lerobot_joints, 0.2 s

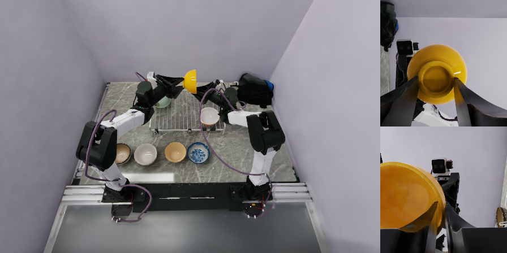R joints 17 114 64 60 -39 104, 443 -27 254, 53 83 14, -3 19 -98, 12. L joints -22 100 64 39 21 -93, 446 33 298, 73 -68 5, -1 7 100, 49. Camera -123 9 855, 51 -2 -86, -2 -100 2
{"right_j1.pos": 17.2, "right_j2.pos": 113.9, "right_j3.pos": 64.2, "right_j4.pos": 59.7, "right_j5.pos": -39.4, "right_j6.pos": 104.2, "right_grip.pos": 13, "left_j1.pos": -21.6, "left_j2.pos": 100.3, "left_j3.pos": 64.5, "left_j4.pos": 38.6, "left_j5.pos": 21.5, "left_j6.pos": -93.0, "left_grip.pos": 58}

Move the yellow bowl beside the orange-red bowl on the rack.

{"right_j1.pos": 17.1, "right_j2.pos": 113.8, "right_j3.pos": 64.1, "right_j4.pos": 60.3, "right_j5.pos": -37.9, "right_j6.pos": 103.2, "right_grip.pos": 0, "left_j1.pos": -21.2, "left_j2.pos": 100.1, "left_j3.pos": 64.3, "left_j4.pos": 38.7, "left_j5.pos": 22.2, "left_j6.pos": -93.9, "left_grip.pos": 80}
